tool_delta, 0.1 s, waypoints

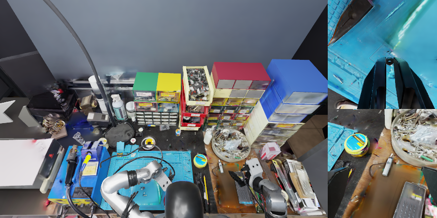R 342 772 300, -34 58 74, 93 7 37, 82. L -31 885 299, 5 100 8, -75 9 -65, 8. Camera 935, 0 76 65, 100 0 0

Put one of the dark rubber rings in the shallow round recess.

R500500500 L495458501509496486492
